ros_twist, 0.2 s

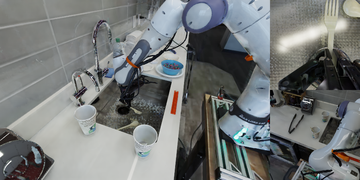R 569 -43 62, -26 7 -96, 28 96 0, 9. Camera 321 553 692, 27 -75 -61, -92 -38 6

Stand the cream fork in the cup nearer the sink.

twist: {linear: {x: 0.000, y: 0.004, z: 0.015}, angular: {x: 0.01, y: -0.02, z: 0.03}}
gripper: {position: 0.000}
